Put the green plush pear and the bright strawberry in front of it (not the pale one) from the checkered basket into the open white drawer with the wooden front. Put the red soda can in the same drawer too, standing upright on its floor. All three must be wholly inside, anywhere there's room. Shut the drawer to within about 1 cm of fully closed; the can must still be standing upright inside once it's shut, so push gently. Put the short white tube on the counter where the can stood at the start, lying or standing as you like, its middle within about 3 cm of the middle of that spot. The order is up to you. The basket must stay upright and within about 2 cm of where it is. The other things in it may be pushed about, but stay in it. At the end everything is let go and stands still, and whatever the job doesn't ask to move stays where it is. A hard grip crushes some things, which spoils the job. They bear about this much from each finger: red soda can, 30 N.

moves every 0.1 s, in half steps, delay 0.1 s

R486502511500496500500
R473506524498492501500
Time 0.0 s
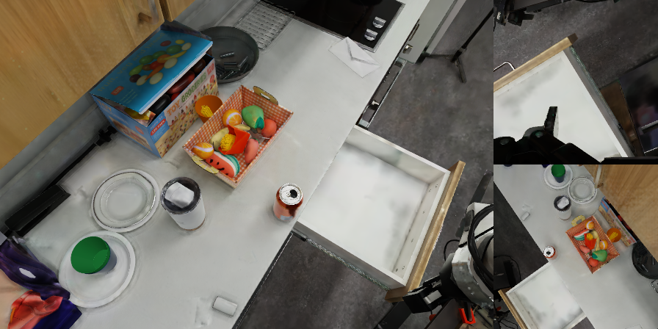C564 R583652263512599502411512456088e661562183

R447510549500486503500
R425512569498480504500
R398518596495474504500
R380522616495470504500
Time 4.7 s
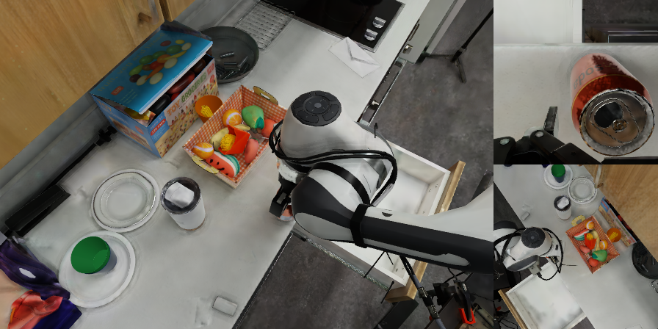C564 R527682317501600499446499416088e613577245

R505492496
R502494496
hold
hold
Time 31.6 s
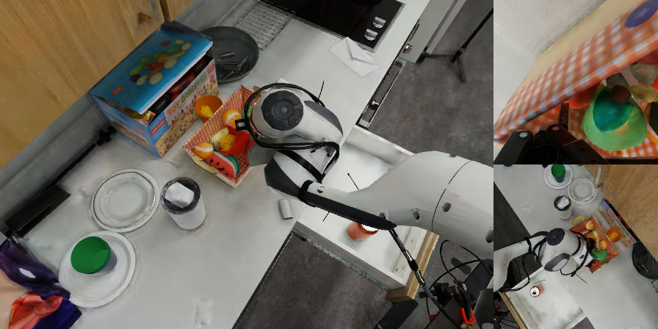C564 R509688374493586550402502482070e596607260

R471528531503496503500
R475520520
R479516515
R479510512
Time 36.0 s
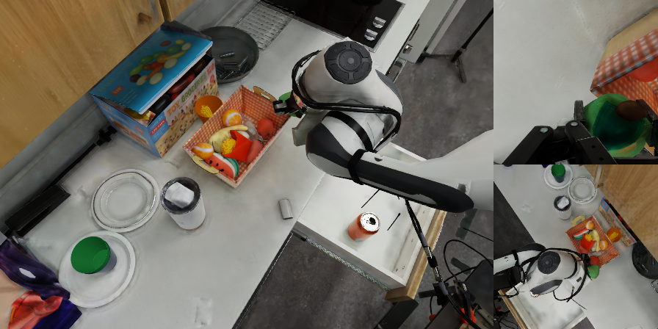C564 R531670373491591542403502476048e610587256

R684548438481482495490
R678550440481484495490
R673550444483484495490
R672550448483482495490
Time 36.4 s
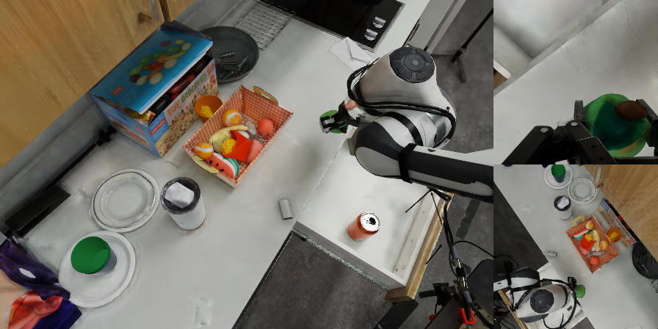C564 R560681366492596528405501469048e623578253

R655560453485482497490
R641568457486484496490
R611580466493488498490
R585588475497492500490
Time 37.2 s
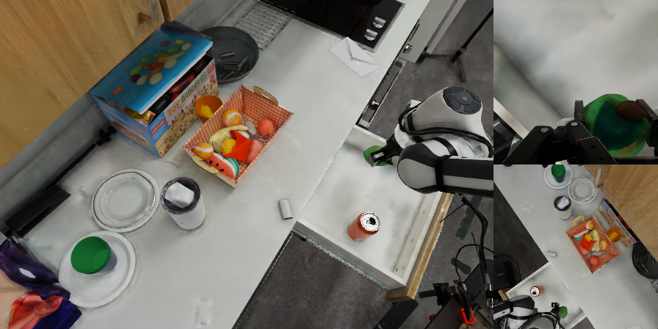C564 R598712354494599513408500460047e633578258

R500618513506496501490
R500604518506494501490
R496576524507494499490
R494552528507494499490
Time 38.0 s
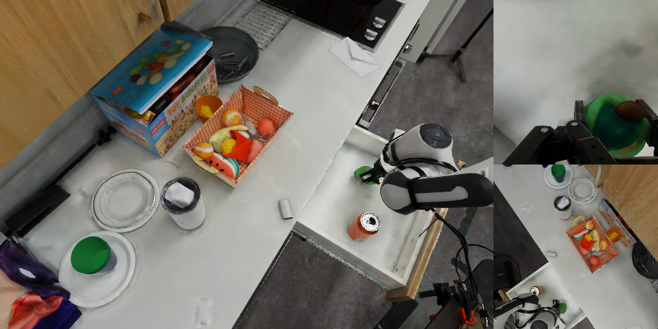C564 R599739353493599513408498461047e631592270

R493484523506494498490
R494486521506494498490
R495490517506494498490
R498494510503496497490
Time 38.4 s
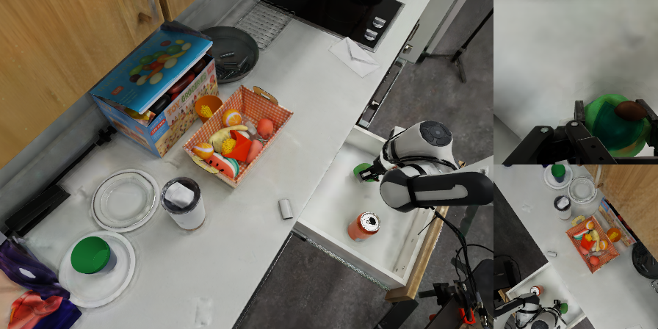C564 R599738354492599514408499460047e631592271

R501496504
hold
hold
hold
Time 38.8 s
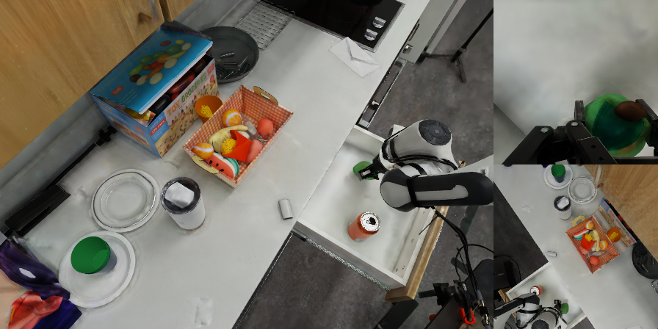C564 R599737356493599515409500458047e630592271

hold
hold
R499500498500502500521
R499498498500502500521
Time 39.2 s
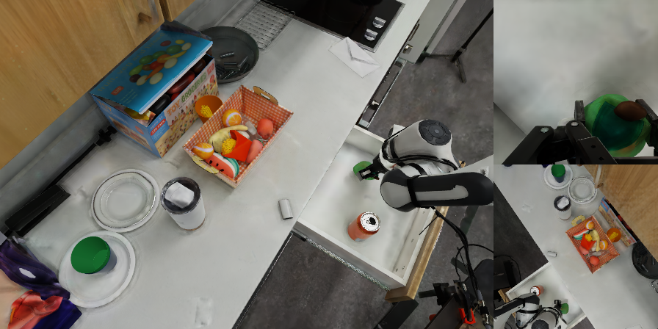C564 R599737356493599515409500458047e630592270

R499484498500500500521
R500470500500500500517
R502442499
R502416496500498500500
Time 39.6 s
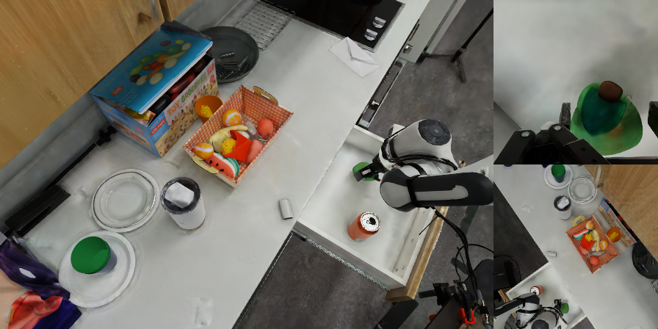C564 R598737356493599515409500458068e630592270

R504380492502496499500
R505356483503492497500
R501330476503488497500
R498314468505486496500
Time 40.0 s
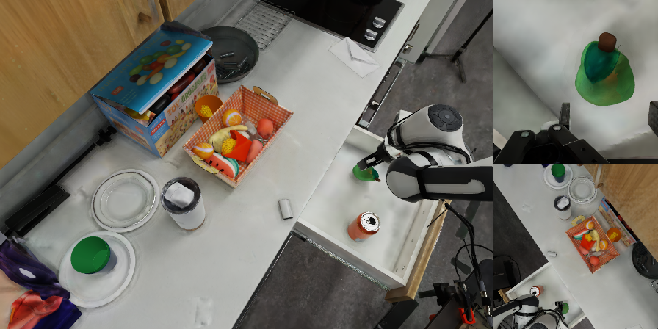C564 R598721360493598519409502458069e632584264

R470312470506484498500
R444320473506482498500
R405348482506482498500
R376374490506482495500
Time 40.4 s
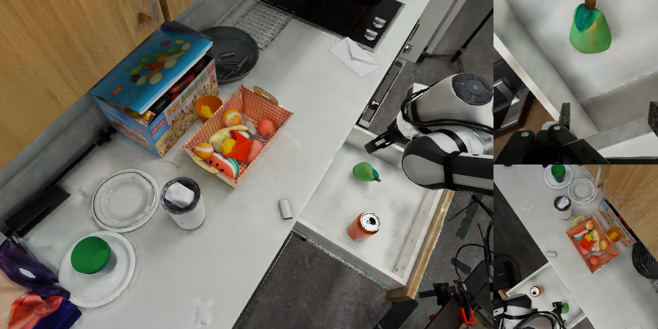C564 R594697361493597523411504454069e634574253

R350402506506484495500
R336420518506486495500
R329434528506486498500
R327444538506486498500
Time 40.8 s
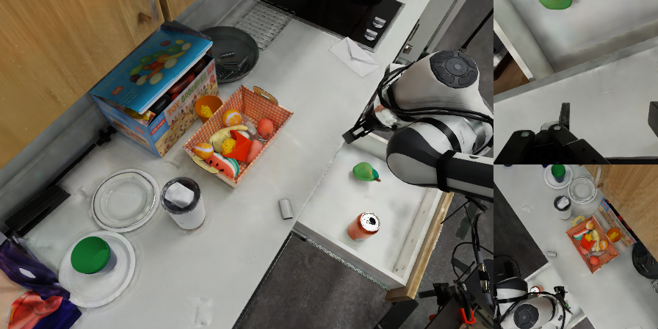C564 R570676360493596528416509446069e629571247

R322464545506486498500
R317480548507486496500
R325504548506488498500
R335520547505488496500
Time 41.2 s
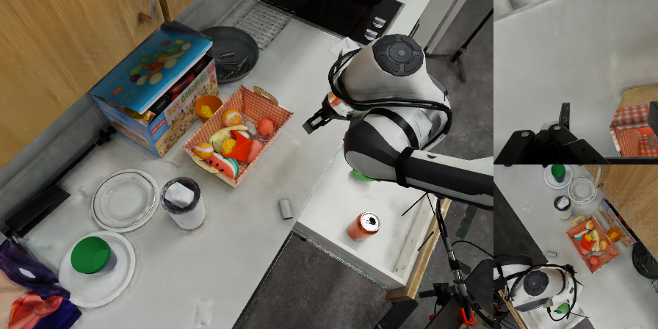C564 R544668363491594533420513441069e620577251

R360532544503490497500
R383534544503492497500
R415530538
R438522532502496499500
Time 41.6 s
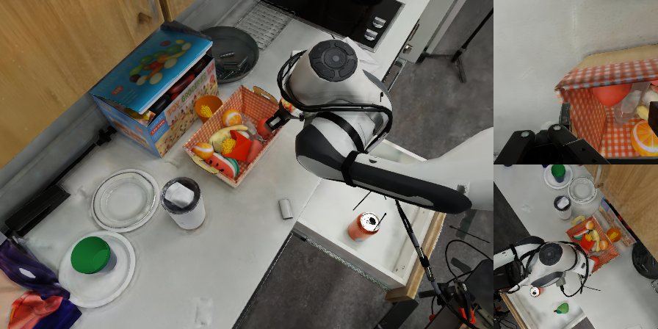C564 R525671366490593535423515438069e610589257

R466512525
R484504518
R497498513
R502498509
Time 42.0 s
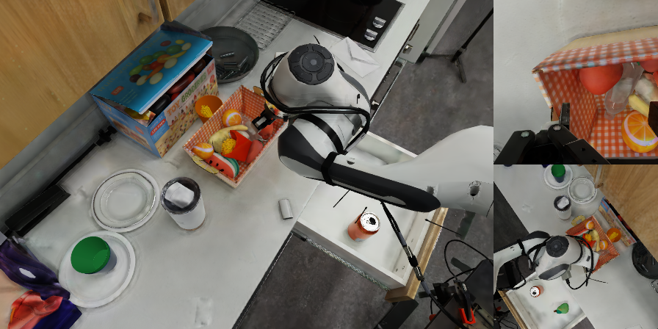C564 R517674369490593536424516437069e605597260

R504498507
R504502505
R501502504
R501504504
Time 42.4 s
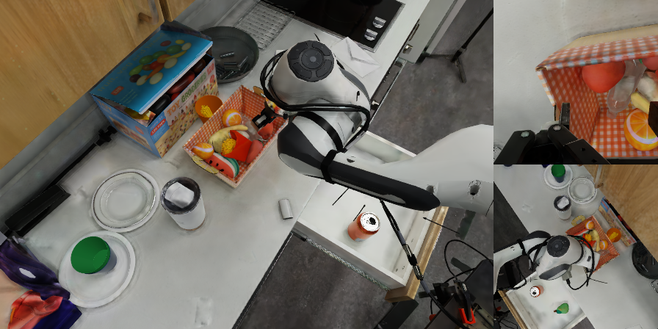C564 R517673370491593536424517437069e605597261

R500504503
hold
hold
hold
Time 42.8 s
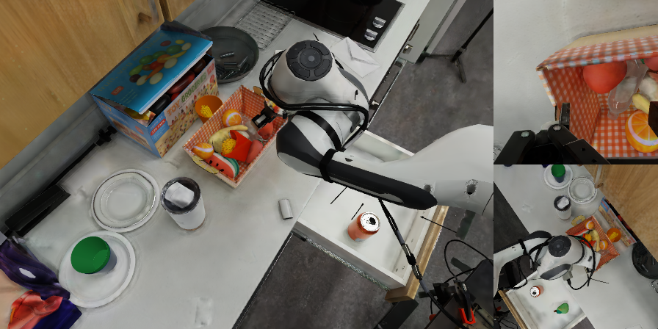C564 R517674371491593536424517437069e604598261

hold
hold
R498510504500500500467
R496520511500500500467
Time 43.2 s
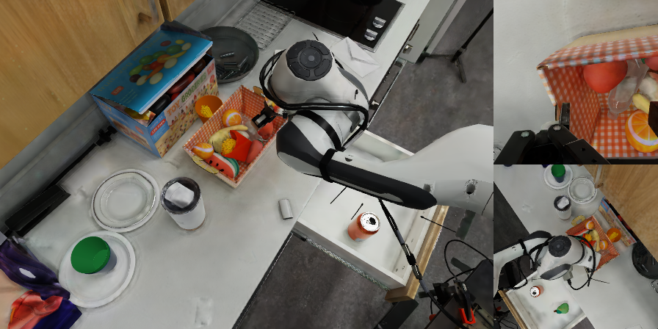C564 R517674371491593536425517436069e604599261

R489540522500500500467
R485556533500500500482
R483564537
R483566537
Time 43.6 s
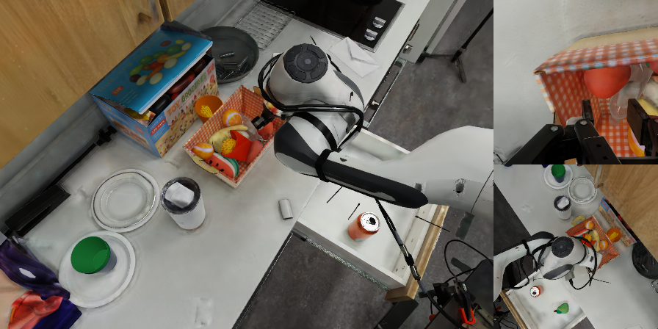C564 R516679373491593535425517436035e603602263

R486560530
R489554522
R493544516
R494536512
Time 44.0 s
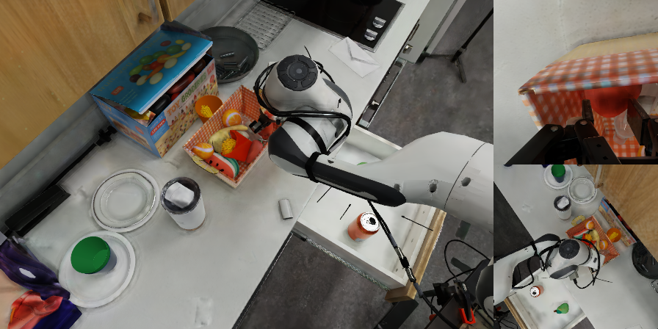C564 R515689376492594534425517436035e601611266

R494530512
R496532511
R499542506
R501552502
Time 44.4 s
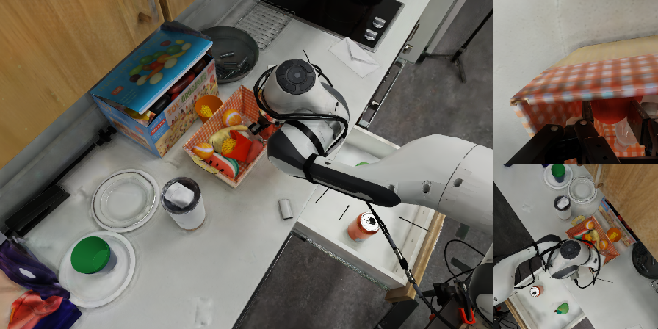C564 R515692376491593534425516436035e600613267

R503556500
R506552498
R504544492
R504540489
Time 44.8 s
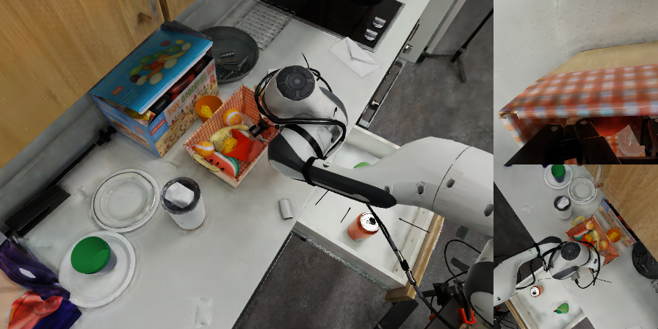C564 R515695378491593535425517436035e600615267

R503540487
R504540489
R503540487
R503540487
R504540489
R504540489
R504540489500500500464
R504540489500500500464
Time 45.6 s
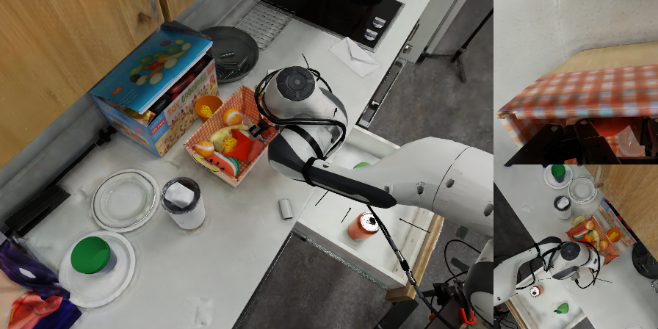C564 R515695378490593536425517436035e600615267

R504540489500500500465
R503540487
R503540487
R503540487
R503540487
R503540487
R503540487
R504540486
R504540486
R504540486
R504540486
R504540486
R504540486
R504540486
R504540486
R503516487
R501494489
R500466490
R498440491
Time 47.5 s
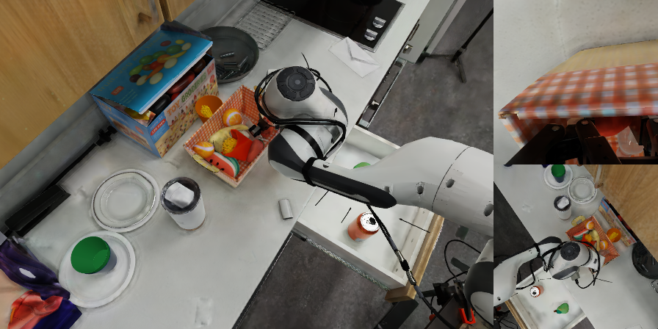C564 R515695378490593536425517436034e600615267

R501416492
R498398488
R501382479
R502374470
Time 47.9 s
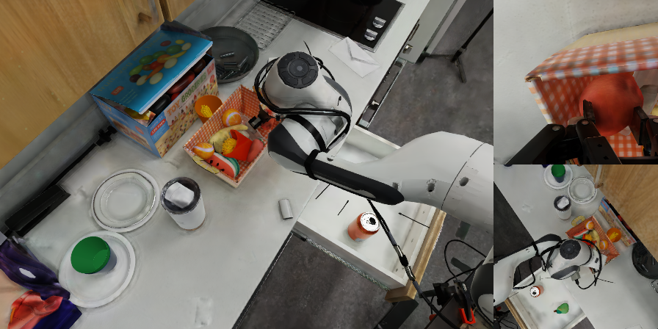C564 R515684378491593537425518436034e601611266

R535384451494500499490
R567396433492498499490
R613440411484498500490
R653480393477496501490
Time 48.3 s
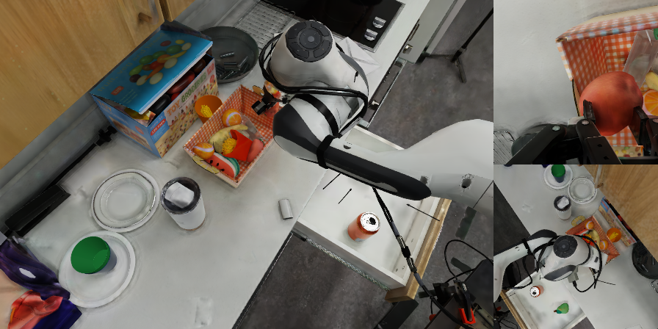C564 R518667376491592537425519436033e604601263

R677522381476496502490
R685548375476496502490
R679574372477496503490
R669590372477498503490
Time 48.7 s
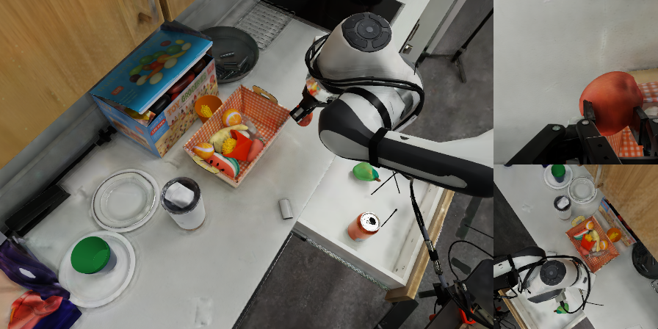C564 R541668366492596527427513433033e617583257

R659602378480498504490
R651606385480498504490
R633614397481500505490
R617618407481500505490
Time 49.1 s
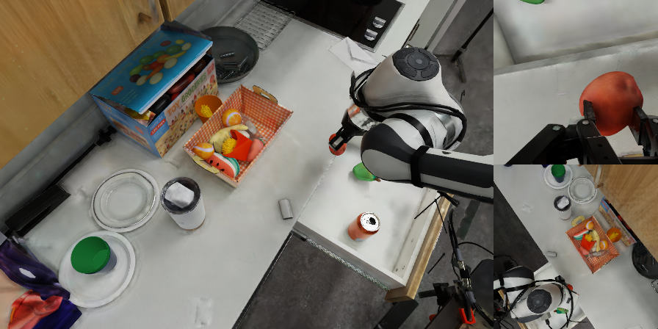C564 R563684354493598516429506430033e627574251

R592618423488502504490
R572618436494502505490
R548622451498504507490
R534630462499504506490
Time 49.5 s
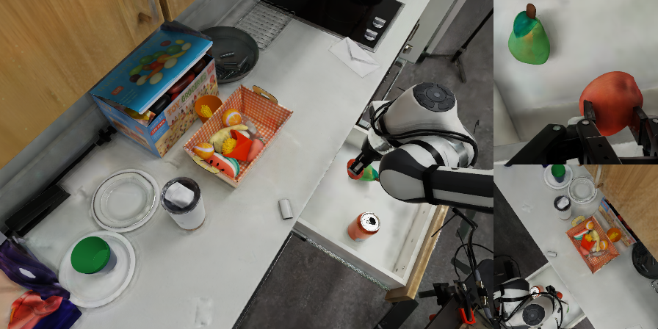C564 R578702345493599509430502429033e631574252

R521638475499504506490
R515642483
R510630490
R508618494
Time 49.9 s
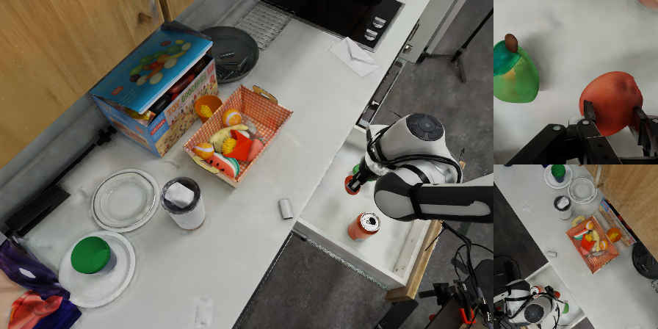C564 R580721341491599508430499429033e629581260

R507590499
R504566505
R504536505
R504514505
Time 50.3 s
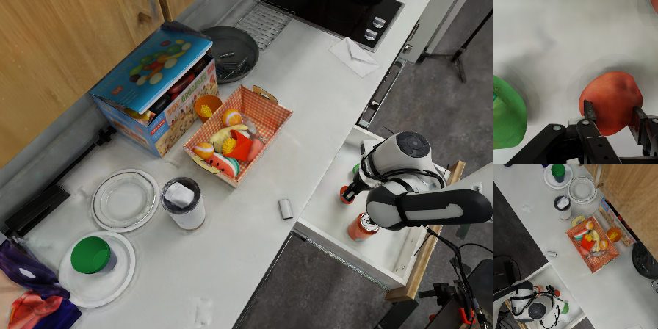C564 R580736340490599507429498429033e627588266

R505504503
R507506499
R509506498
R509506498
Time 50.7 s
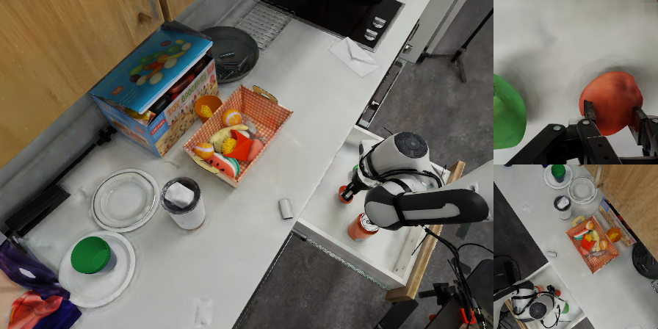C564 R580736341490599508429498429032e626590267

R507504496
R506504495
R506504492
R506504492
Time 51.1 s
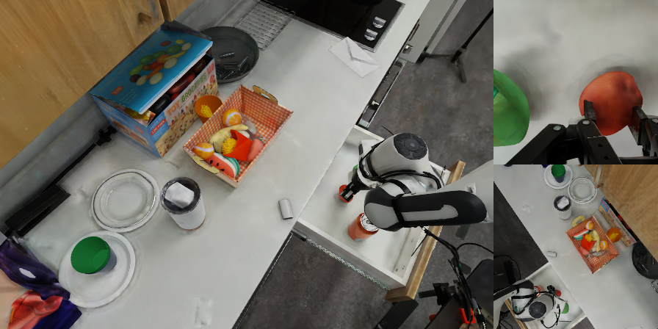C564 R580737342490599509430500429032e625590267

R506504492
R506504492
R506502492500502500521
R506502492500502500521
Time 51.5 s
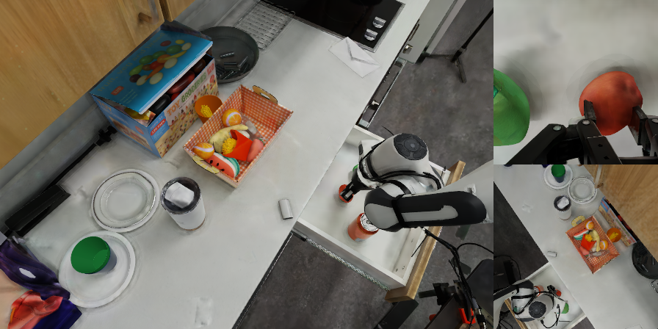C564 R580737342490599510430500429032e625590267

R505488491499502498521
R507474489499502498516
R502442493
R501412492
